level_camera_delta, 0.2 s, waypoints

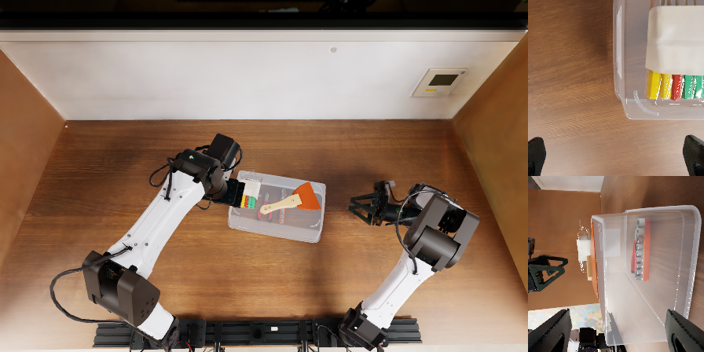R 283 793 321, -93 19 31, 19 98 -3, 60. L -113 708 311, 3 98 18, 98 0 -18, 85. Camera 896, 1 88 47, 100 -1 0

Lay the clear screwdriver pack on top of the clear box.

done
